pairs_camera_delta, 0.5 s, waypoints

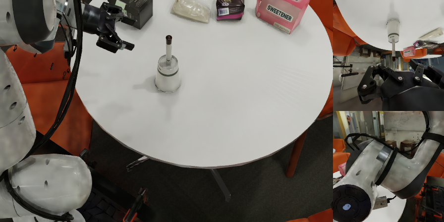R -92 -214 1206, 86 25 43, -1 -86 51, 87. Camera 1162, 0 -51 -86

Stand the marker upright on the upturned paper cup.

position x=+1 y=+0 z=+2 rotation rx=-0.1 ry=+0.1 rz=+0.0 grip=+1
